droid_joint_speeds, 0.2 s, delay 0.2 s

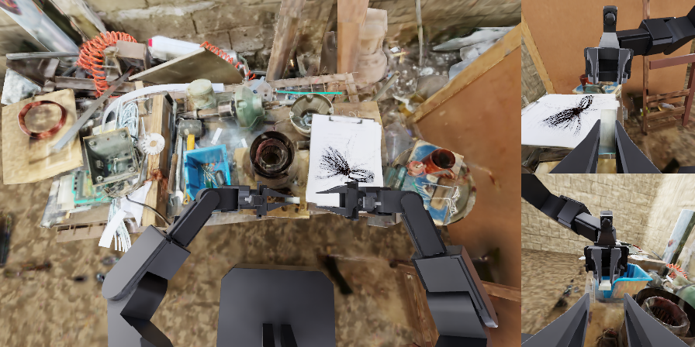R joints -46 28 42 -66 -22 69 -23, 471 -57 252, -3 100 1, 98 2 18, 33. L joints 51 -30 -63 68 30 -53 28, 471 24 227, 2 -100 1, -98 -2 -17, 14. Camera 374 99 885, 25 1 -97, 4 -100 0

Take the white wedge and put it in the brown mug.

[-0.07, 0.00, 0.18, 0.09, 0.15, -0.07, -0.28, 0.66, 0.08, 0.09, -0.04, -0.13, -0.12, -0.08, 0.17, 1.00]
